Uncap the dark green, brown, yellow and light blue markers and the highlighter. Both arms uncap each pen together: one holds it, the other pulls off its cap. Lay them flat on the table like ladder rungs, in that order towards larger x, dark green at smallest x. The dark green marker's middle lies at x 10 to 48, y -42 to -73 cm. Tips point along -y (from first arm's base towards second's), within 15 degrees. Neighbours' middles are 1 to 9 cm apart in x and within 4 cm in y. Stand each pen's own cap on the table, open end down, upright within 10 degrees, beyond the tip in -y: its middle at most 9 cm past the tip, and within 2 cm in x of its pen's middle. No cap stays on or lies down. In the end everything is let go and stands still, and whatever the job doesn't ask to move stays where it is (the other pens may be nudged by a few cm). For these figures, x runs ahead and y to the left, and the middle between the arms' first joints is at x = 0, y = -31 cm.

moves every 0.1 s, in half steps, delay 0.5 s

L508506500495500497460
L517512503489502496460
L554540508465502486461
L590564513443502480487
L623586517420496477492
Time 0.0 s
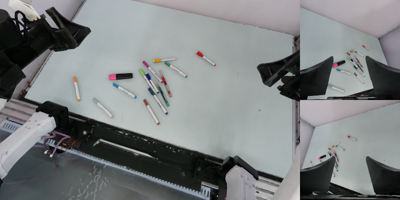C567 R588604314501535594591539484089 L450600349545518588582452469089

L633590524412486474500
L635576527412472476500
L640564528416464477500
L644558528420460485500
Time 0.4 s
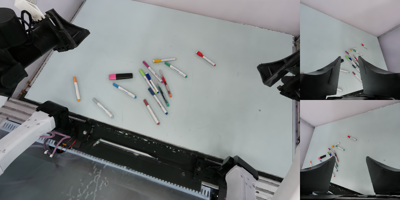C567 R588604314501535594591539484089 L455604349547525585580447471044

L648556527423456492500
L648562527427454502500
L646572519431452511500
L639578516435450523500
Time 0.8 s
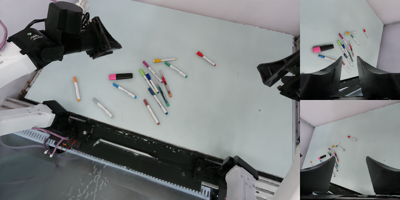C567 R588604314501535594591539484089 L476625351548561563578437501039

L634580511441450532500
L622578507448450538500
L602574499455452543500
L553554488467462541500
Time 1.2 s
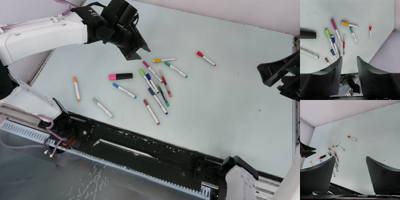C567 R588604314501535594591539484089 L501639356538583541575446538039

L510532480476472535500
L468510473485482529500
L461490479492488522500
L471486485497494515500
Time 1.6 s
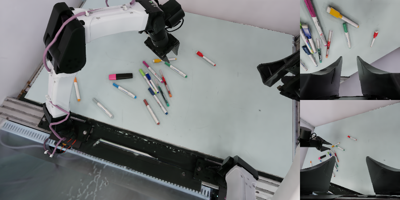C567 R588604314501535594591539484089 L524651361523594524571466562039

L480486490498496511500
L486486492499498506500
L488490492499498506500
L488496492499500506500
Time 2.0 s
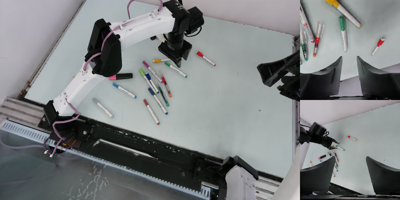C567 R588604314501535594591539484089 L535661361507599513564485576039

L493496493
L497496496
hold
hold
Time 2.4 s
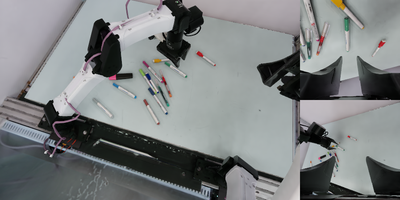C567 R588604314501535594591539484089 L533660361504599513562487577039

hold
hold
hold
L506514501
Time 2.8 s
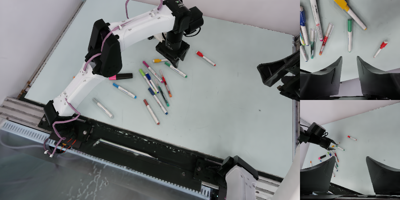C567 R588604314501535594591539484089 L532659360502599512563489577039

L508528500
L512550500
L516566501
L514576499
L512566500
L510556500
L509544502
L509542502
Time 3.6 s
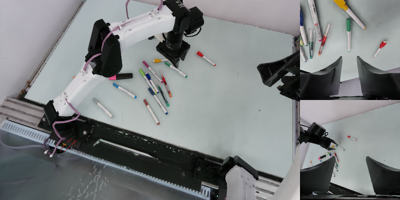C567 R588604314501535594591539484089 L533660360502599513563489577039

L504542501
L504540501
L502540500
L502538498
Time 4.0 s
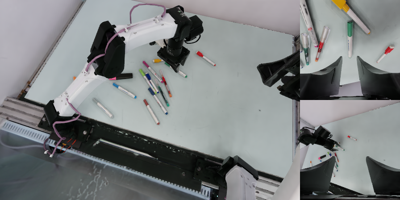C567 R588604314501535594591539484089 L534668360501599512563490577039

L500538498
L500532498
L500528498
L500524498
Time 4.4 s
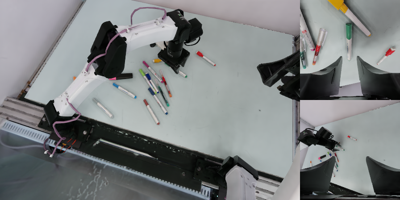C567 R588604314501535594591539484089 L534671360502599512563489577039

L498524498
L497524496
L497524496
L497520496
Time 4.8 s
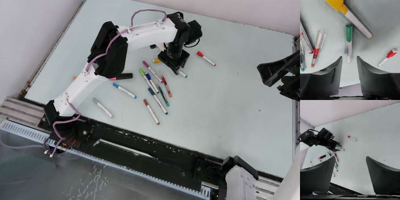C567 R588604314501535594591539484089 L535673360502599513563489577039

L500512498
L502504500
L502504500
R500500500500500500460 L502504500500498500460
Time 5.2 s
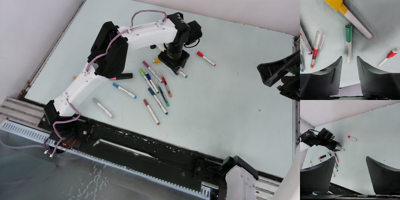C567 R588604314501535594591539484089 L535674360503599513563489577039

R500500500500500500460 L502502500500498500460
R500500500500500500464 L500502500500500500474
R500500500500500500491 L500500498500500500489
R500500500500500500494 L500500498500500500489
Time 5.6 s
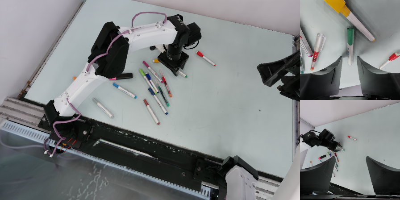C567 R588604314501535594591539484089 L534676360502599512563489577039

L500500498500500500489
L500490498
L500480498
L500448498
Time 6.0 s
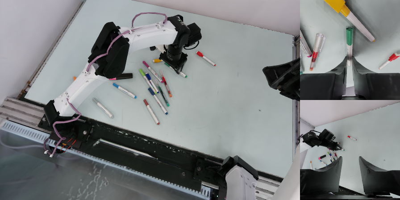C567 R588604314501535594591539484046 L535676360502599512562489577011

L500414498
L502398498500506498490
L499398496498512498490
L492428481493534497490
L488456468489556498490
L488470458487580494490
L494460458490596488490
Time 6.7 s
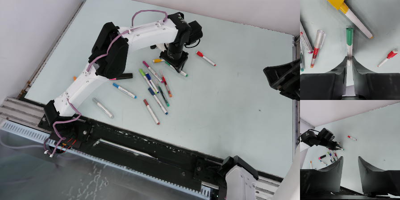C567 R588604314501535594591539484043 L535673360502599512562489577011

L499450464492606479490
L503442465497610472490
L509434472501612465490
L512428477507612460490
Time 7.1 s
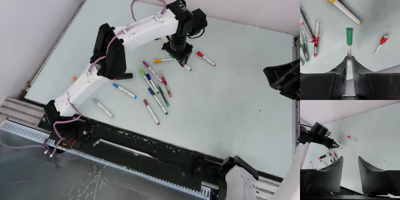C567 R588604314501535594591539484043 L537662359508599512572486568011

L515422483511612453490
L518416486517614448490
L518410488520612443490
L519404490523612441490
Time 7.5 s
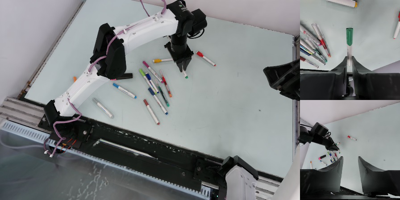C567 R588604314501535594591539484043 L537662353513599503592487536011

L519400490527610438490
L521400492530610433490
R494502503500494498500 L521400494536608430490
R491504506499490494500 L523400494537608426490
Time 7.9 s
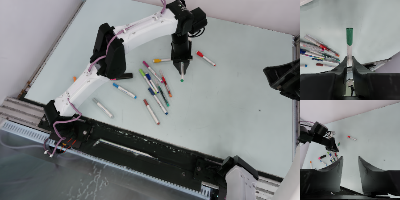C567 R588604314501535594591539484043 L537660348525596491595474482011

R468514516499466482500 L528400495540606423490
R448520526500442469500 L534398496543606418490
R426528537504418458500 L536398495547604416490
R416532540509404453500 L536396495549602413490
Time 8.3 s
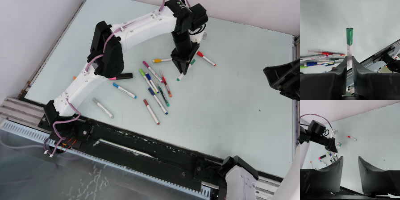C567 R588604314501535594591539484043 L538656346537591482568460439011

R408528542523398451500 L538392495552598411490
R406522540533394451500 L540388494554596408490
R406510540546396455500 L539388493554590410490
R410510542554398461500 L539388493552584411490
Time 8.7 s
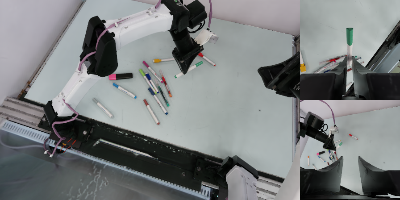C567 R585605316494536593594534493043 L539652345547585474529458414011

R414506549551418470500 L533398494541564425490
R415500555547434479500 L528406495529548439490
R419494558538458487500 L522414498520532453490
R430498558529476494500 L516420497511520463490
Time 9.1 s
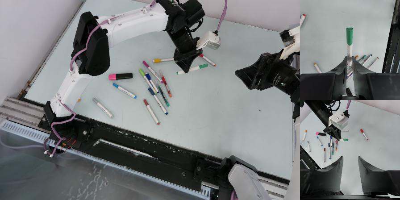C567 R571615323456540580590515541043 L541648343557574465472477407011

R455498543520488498500 L512424498507514470490
R478496533514498499500 L509426496503510473490
R496490521510502500500 L507424497503510475490
R501492514506502501500 L507430497502508477490
